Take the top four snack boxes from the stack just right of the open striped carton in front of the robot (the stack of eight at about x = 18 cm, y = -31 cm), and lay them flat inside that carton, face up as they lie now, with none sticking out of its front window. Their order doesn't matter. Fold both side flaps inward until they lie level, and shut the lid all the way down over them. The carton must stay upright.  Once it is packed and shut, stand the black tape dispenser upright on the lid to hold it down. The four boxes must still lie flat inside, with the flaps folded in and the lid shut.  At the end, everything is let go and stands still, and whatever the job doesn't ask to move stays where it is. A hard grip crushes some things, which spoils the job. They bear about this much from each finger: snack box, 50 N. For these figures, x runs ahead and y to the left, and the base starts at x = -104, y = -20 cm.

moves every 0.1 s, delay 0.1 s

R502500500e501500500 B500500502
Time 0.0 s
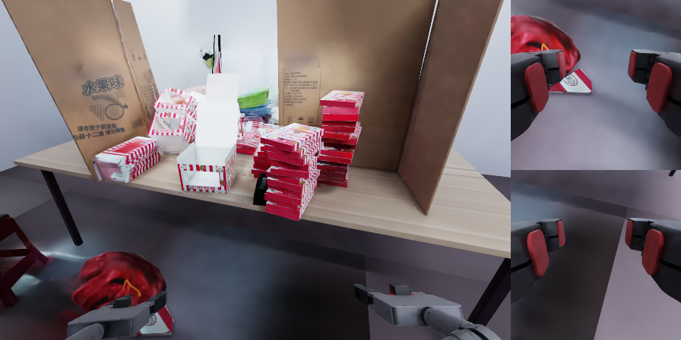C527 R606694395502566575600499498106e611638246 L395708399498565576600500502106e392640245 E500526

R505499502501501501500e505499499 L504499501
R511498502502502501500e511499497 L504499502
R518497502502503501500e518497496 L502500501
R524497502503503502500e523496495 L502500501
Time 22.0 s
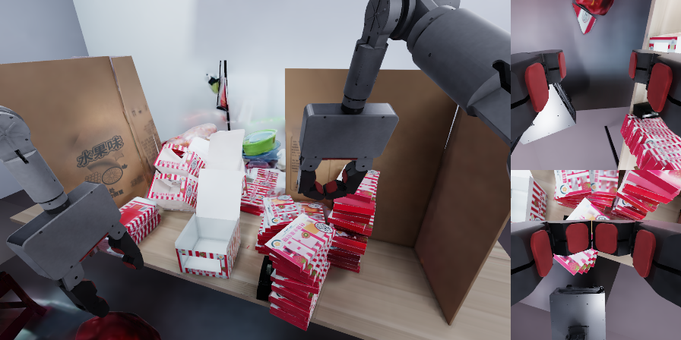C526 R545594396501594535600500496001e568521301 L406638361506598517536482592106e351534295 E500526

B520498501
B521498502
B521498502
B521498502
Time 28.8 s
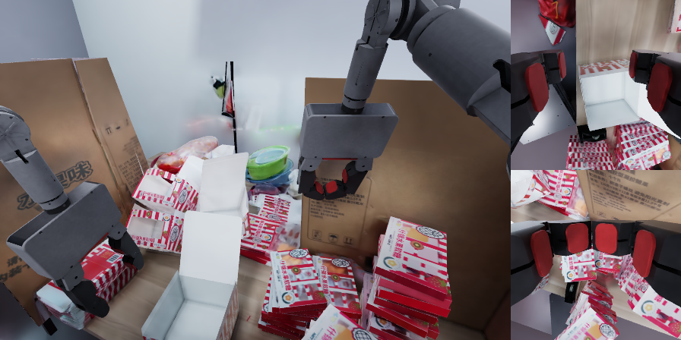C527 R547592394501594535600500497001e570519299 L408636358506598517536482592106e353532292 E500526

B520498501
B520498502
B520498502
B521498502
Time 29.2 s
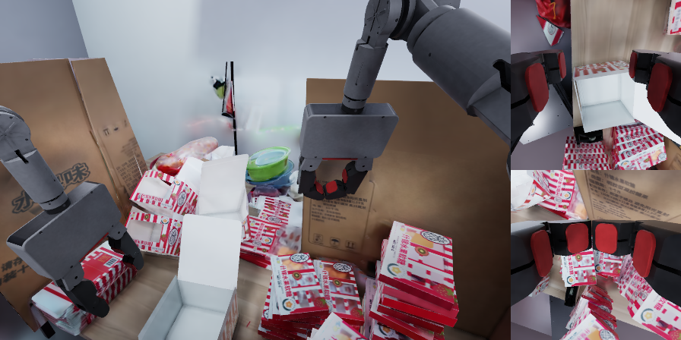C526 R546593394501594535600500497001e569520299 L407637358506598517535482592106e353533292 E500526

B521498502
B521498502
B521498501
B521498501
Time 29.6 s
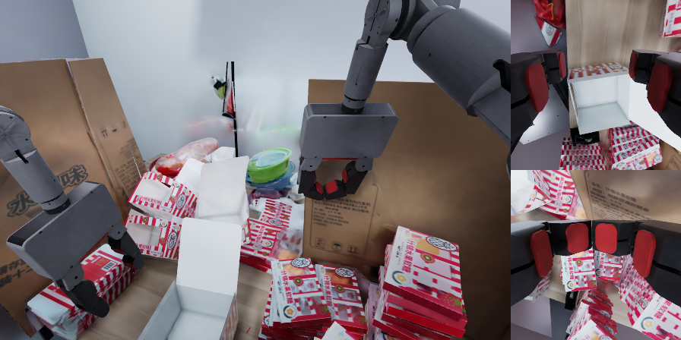C526 R543594393501594535600500497001e566520298 L404638358506598517536482592106e349534292 E500526

B520498501
B520498501
B520498502
B520498502
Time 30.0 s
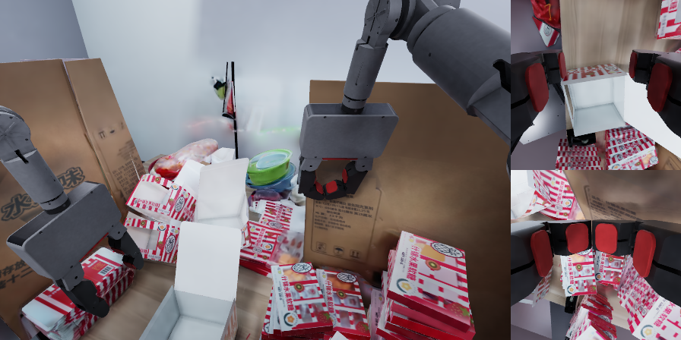C526 R547594396501594535600500497001e570521301 L408638360506598517535482592106e354534294 E500526

B516498501
B511499501
B506499501
hold
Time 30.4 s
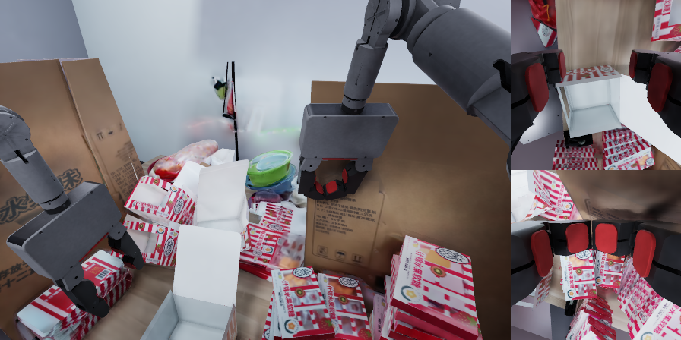C527 R545594391501594535600500496001e567521296 L406639357506598517537482591106e351534292 E500526

hold
hold
E500640
E500640
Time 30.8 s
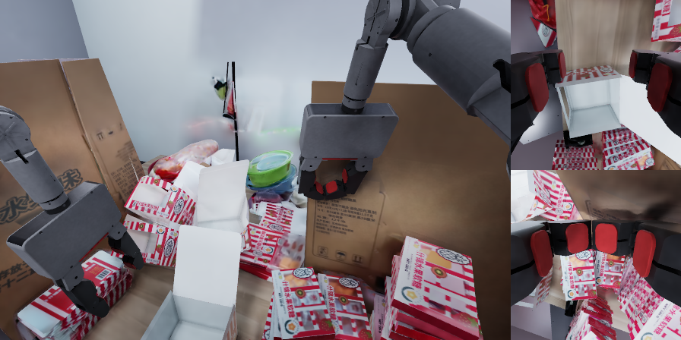C527 R545594391501594535600500496001e567521296 L406639357506598517537482591106e351534292 E500530

E500597
E500529
hold
hold
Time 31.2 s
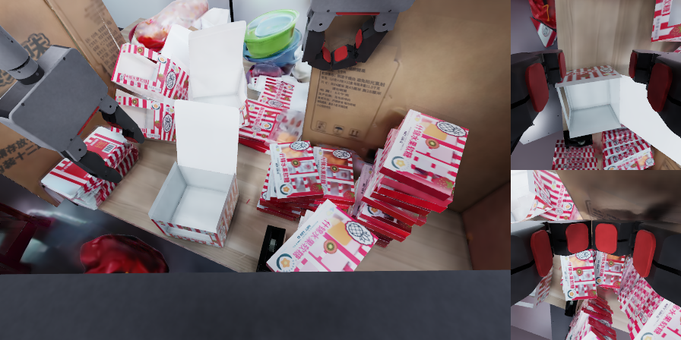C555 R548587390501594535600500495001e570514295 L409631357506598516537482591106e353527292 E500554

R498503503e500500500
R493514510502501498499e500501501
R487529517503501497499e500503502
R480543520504501497499e501504503
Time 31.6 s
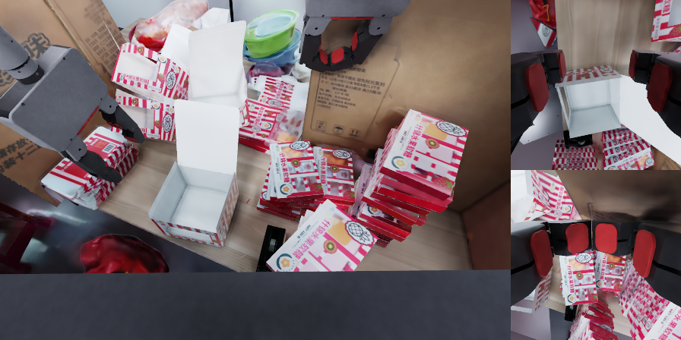C555 R546591393503593536600499494001e569515295 L409631357506598516537482591106e353527292 E500554

R477555517504501498499e506503504
R475562509503501500499e505504503
R477565501502501502499e501505502
R480562493500502503499e500505502
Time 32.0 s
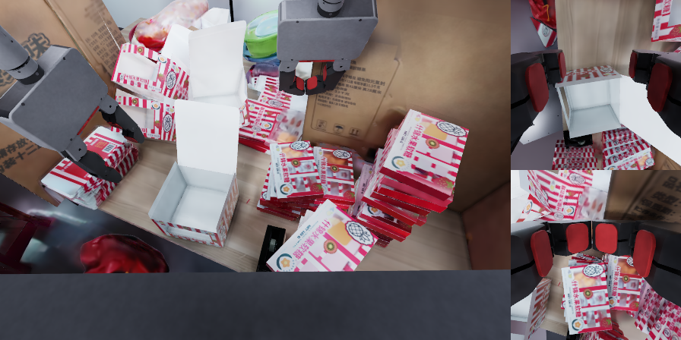C555 R536616398505591541600497493001e570517297 L409631357506598516537482591106e353527292 E500554

R486550490499502503499e500506503
R492530492e500503502
R497511496e500501501
hold
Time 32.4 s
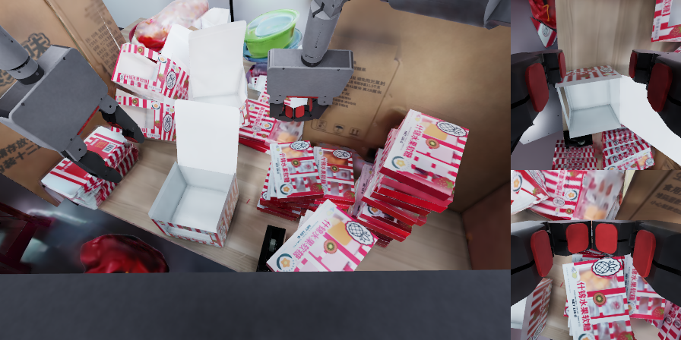C555 R531634394504592539600500491001e570519297 L409631357506598516537482591106e353527292 E500554

hold
hold
hold
R498505499499499500499
R497511497498497500499
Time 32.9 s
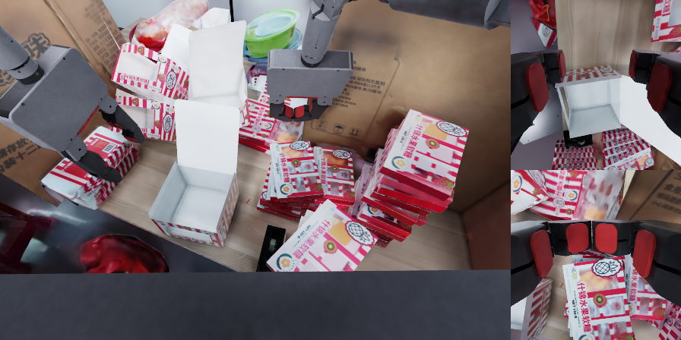C555 R531634395503592540600500491001e570519298 L409631357506598516537482591106e353527292 E500554

R496513495498496500499
R496512496498496500499
R496512496498496500499
R496513496498496500499
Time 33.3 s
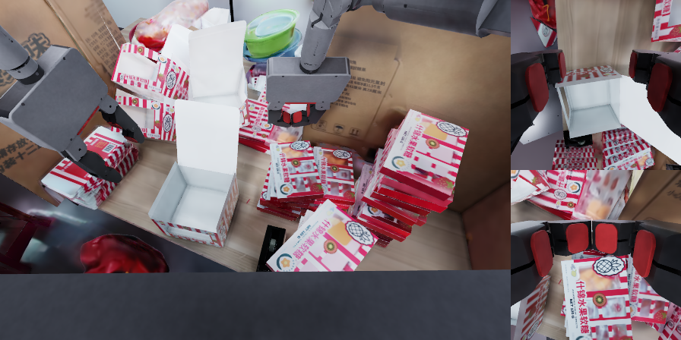C555 R530639393501593537600500496001e571521299 L409631357506598516537482591106e353527292 E500554

R496513496498496500499
R497513496498496500499
R497513496499497500499
R498513497
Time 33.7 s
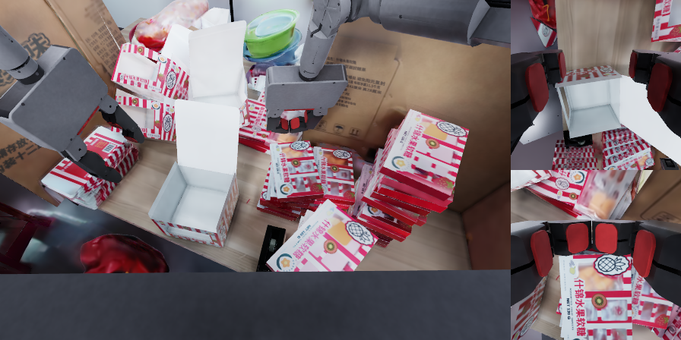C555 R528644392499594535600500501001e571523301 L409631357506598516537482591106e353527292 E500554

R499513496499499500499
R499513496
R499510497
R500508498e505503504
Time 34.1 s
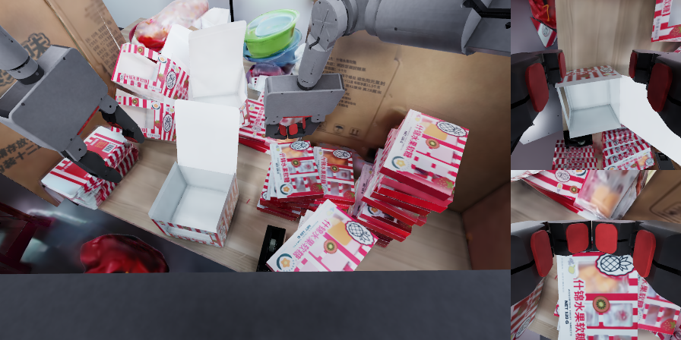C555 R527649390498594534600501503001e572525302 L409631357506598516537482591106e353527292 E500554

R500504493500499500499e507497502
R500501488
R499499486500498500499
R498499486
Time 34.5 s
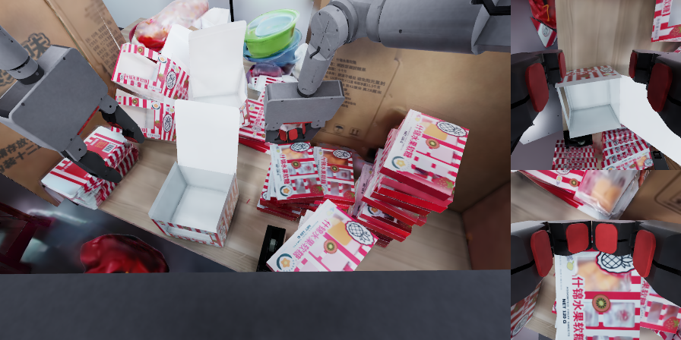C555 R527652386498594534600501504001e574523302 L409631357506598516537482591106e353527292 E500554

R499499487
R499499487
R499499486500499500499
R498499486
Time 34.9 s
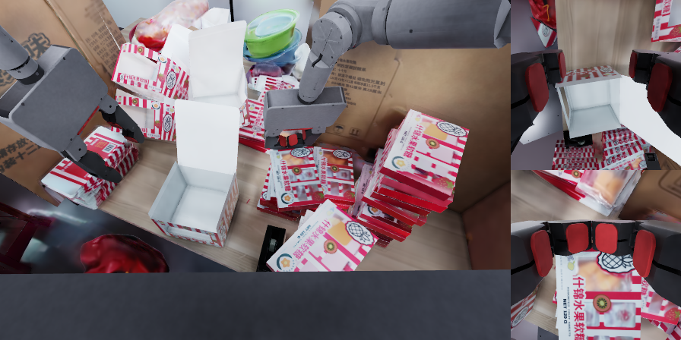C555 R526651380498594534600501506001e575519300 L409631357506598516537482591106e353527292 E500554

R498499487500498500499
R499499486
R499499489
R499499495
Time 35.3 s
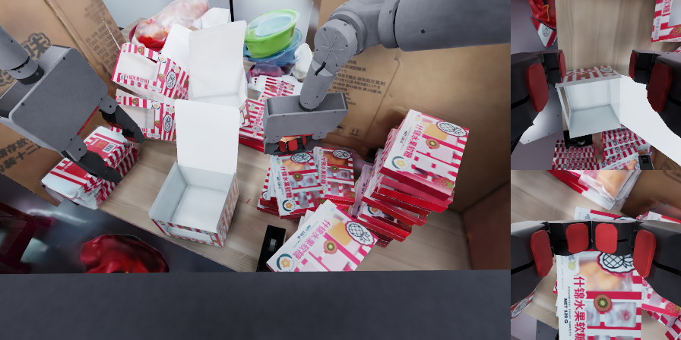C555 R525651375497594534600501508001e576515298 L409631357506598516537482591106e353527292 E500554

Re504500503
R502499505501502500499e503503504
R505499510501503500499
R506499512501504500499
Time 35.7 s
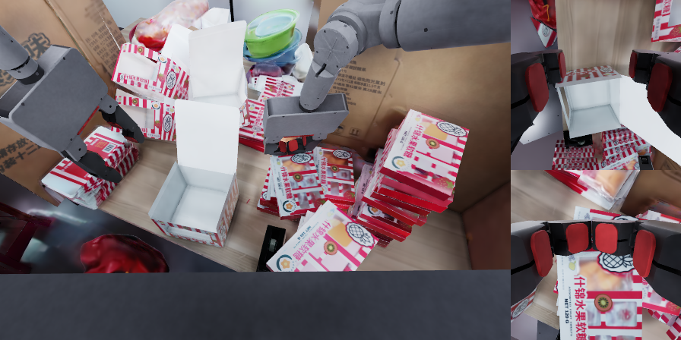C555 R526651376497594535600501506001e576515298 L409631357506598516537482591106e353527292 E500554

R505498513502504500499
R505499513502504500499
R505499512502504500499
R505499512502505500499
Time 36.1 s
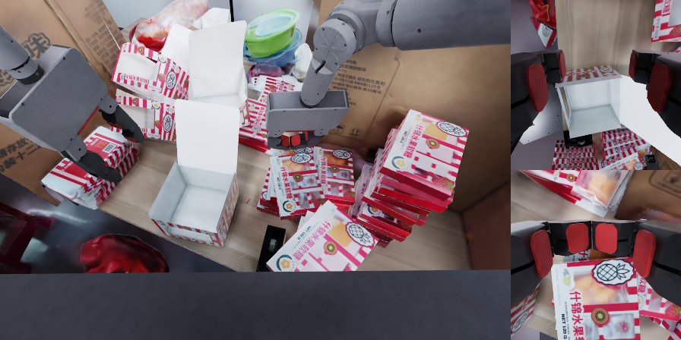C555 R529651381500593537600501500001e576517299 L409631357506598516537482591106e353527292 E500554

R505498512501505500499
R505498513501504500499
R505499512502504500499
R505499511502504500499
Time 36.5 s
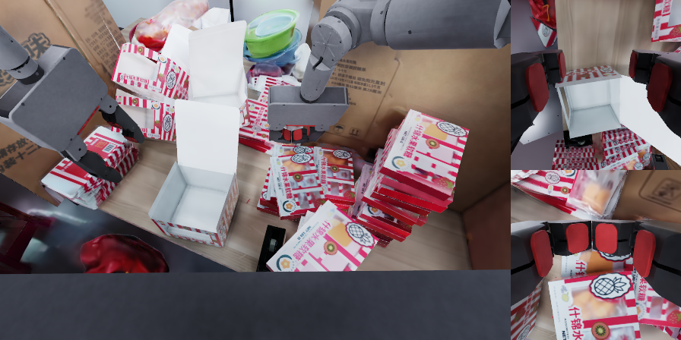C555 R531650387502592539600500493001e574519300 L409631357506598516537482591106e353527292 E500554

R503499506
R501495505
R500490506e504503504
R501488508e504504504
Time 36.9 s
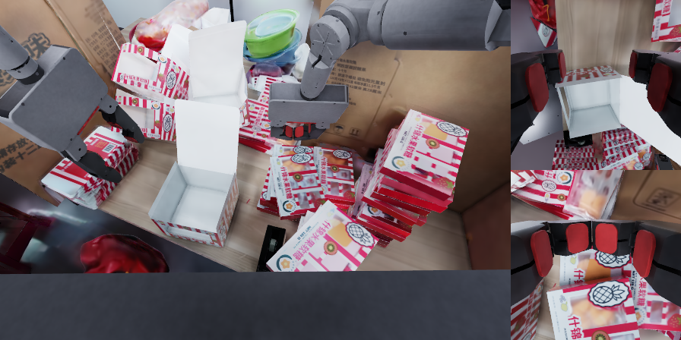C555 R532649390503591540600501490001e573520300 L409631357506598516537482591106e353527292 E500554

R502490507
R502490507
R500488507
R500488507
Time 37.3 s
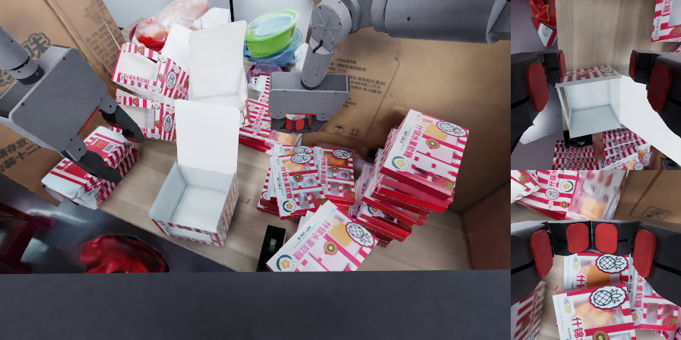C555 R533644393504591541600500490001e574521301 L409631357506598516537482591106e353527292 E500554

R501490506
R500495503
hold
hold
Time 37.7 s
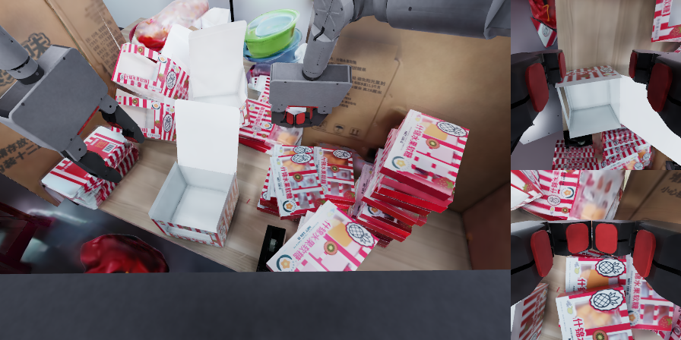C555 R533641395504591541600501490001e574521301 L409631357506598516537482591106e353527292 E500554

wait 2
L507502500500503500500e502501502
L527509500501510497500e502507505
L554517499503520493500e501516508
L578523493505528489500e500525510
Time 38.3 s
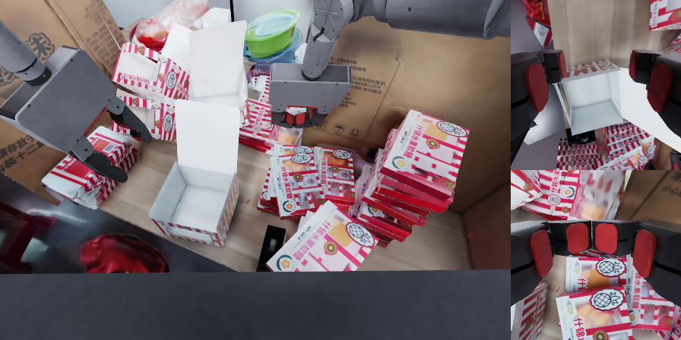C555 R533641395504591540600500490001e574521301 L413632357509598517543481588106e354528293 E500554

L598521485507534485500e499532511
L611513475509536482500e500537510
L617501465512535479500e500540508
L614487458514533477500e499542505
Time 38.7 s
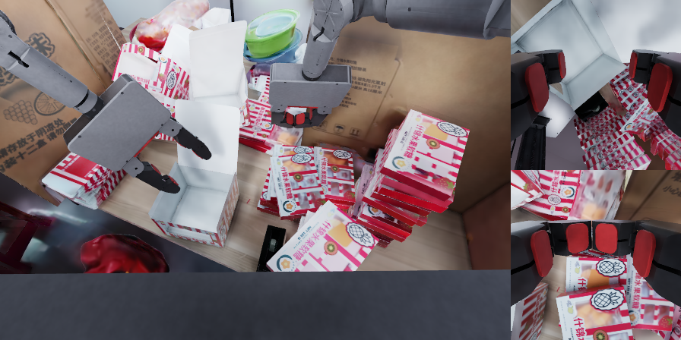C555 R533641395504591540600500490001e574521301 L458640349541590515574457552106e354543298 E500554

L604473456514529476500e499541502
L589463458514524477500e500537500
L570460464512518479500e500531498
L549465473509512484500e500524497
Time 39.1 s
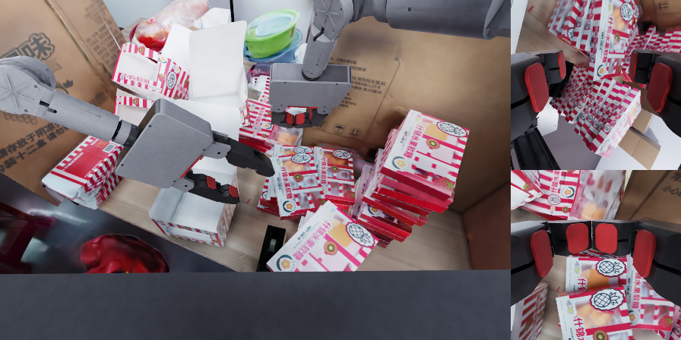C555 R533641395504591540600500490001e574521301 L499628330573568508567426510106e354558299 E500554

L528477484506506490500e500514498
L510490494503502496500e500505499
L501498500
hold
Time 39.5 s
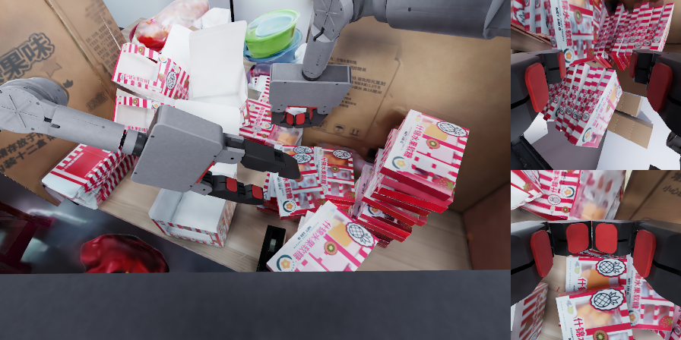C555 R533641395504591540600500490001e574521301 L510620324582557506557418499106e354564298 E500554

hold
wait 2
L501506499
L502511500
L502514500
